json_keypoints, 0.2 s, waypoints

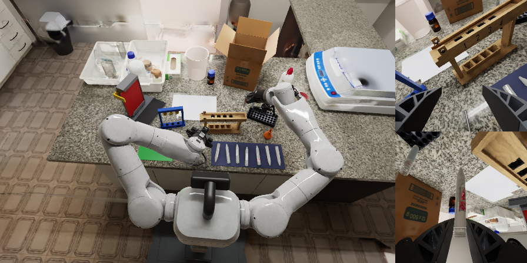R 628 -187 242, 58 46 -67, -63 77 -2, 16. L 429 36 133, 76 -15 -63, -40 -87 -27, 70. Camera -166 30 1079, 54 3 -84, 8 -100 1
{"right": {"points": [557.8, -242.1, 322.4, 639.1, -200.4, 242.5, 616.5, -172.8, 242.0]}, "left": {"points": [337.8, 54.1, 208.5, 411.1, -3.0, 120.3, 447.0, 75.6, 144.9]}}

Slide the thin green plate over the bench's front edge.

{"right": {"points": [575.3, -274.7, 277.5, 655.4, -231.8, 198.6, 643.9, -215.4, 198.3]}, "left": {"points": [330.3, 94.4, 222.8, 391.3, 41.1, 123.4, 437.1, 112.7, 154.2]}}
